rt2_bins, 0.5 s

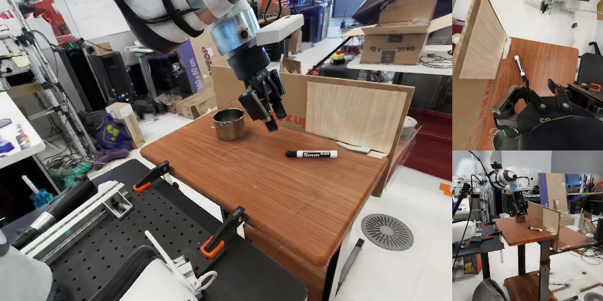R 540 -73 124, 15 -36 -92, -96 -29 -4, 53. Camera 162 -357 361, 52 66 -54, 72 -68 -13

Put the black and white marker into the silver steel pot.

0 144 130 102 125 132 159 97
